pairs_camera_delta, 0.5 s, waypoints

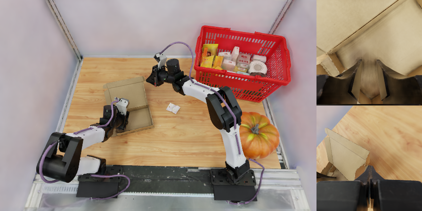R -54 -138 1021, -80 -24 54, 59 -40 70, 0. L -183 82 1031, 28 -24 93, 93 31 -20, 31. Camera 952, -2 -50 -87

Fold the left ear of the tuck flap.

R: position x=+24 y=+4 z=-18 rotation rx=+3.5 ry=+24.2 rz=+11.6 grip=+22 | L: position x=-7 y=+16 z=+4 rotation rx=-3.3 ry=-1.2 rz=+0.1 grip=-1
